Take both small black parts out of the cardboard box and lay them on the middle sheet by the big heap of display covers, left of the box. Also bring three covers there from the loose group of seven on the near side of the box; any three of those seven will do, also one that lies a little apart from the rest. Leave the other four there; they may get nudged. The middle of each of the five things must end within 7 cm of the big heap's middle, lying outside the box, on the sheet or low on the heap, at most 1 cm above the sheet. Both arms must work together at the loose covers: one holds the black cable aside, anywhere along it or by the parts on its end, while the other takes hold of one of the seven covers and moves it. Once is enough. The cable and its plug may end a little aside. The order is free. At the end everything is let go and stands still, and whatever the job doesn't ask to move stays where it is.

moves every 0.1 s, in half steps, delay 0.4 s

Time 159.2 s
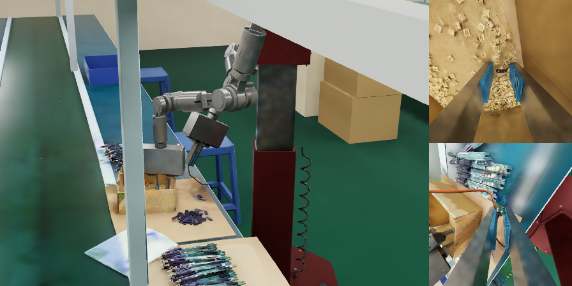C520 R478697736456587479571548551008e519617815 L459708692500600501599500486021e508615654 E500547

L500502500500500500494
L500500500500500500495
L500500500500500500495
L500490500500500500505
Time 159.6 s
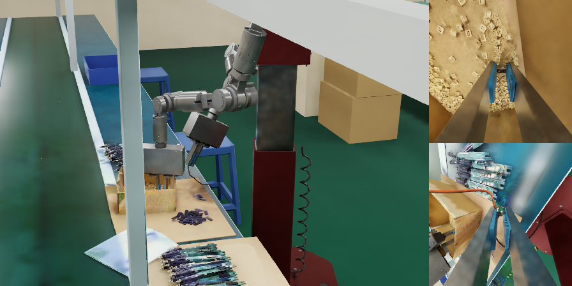C520 R478697736456587479571548551008e519617815 L459708692500600501599500486013e508615654 E500547

L500478500
L500488500
L500500498e492498492
Le492498492
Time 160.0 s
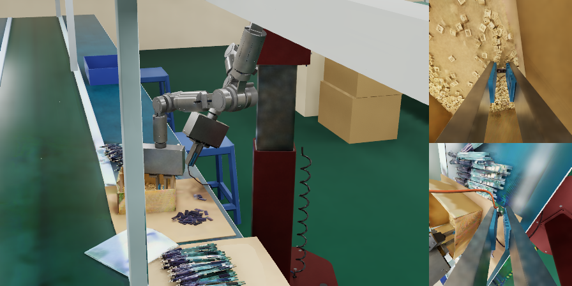C520 R478697736456587479571548551008e519617815 L458707692500600501599500486013e508615653 E500547

hold
hold
L502496500e502502500
L504486494e508506494
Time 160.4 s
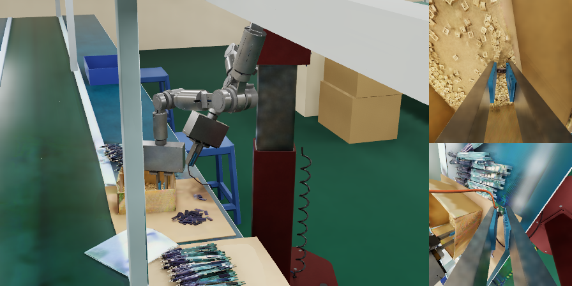C520 R478697736456587479571548551008e519617815 L459706692500600501599500486013e507616652 E500547

L508474486500502498500e514510488
L511464476502504498500e520514482
L513456466e527518477
L517450454e531520475
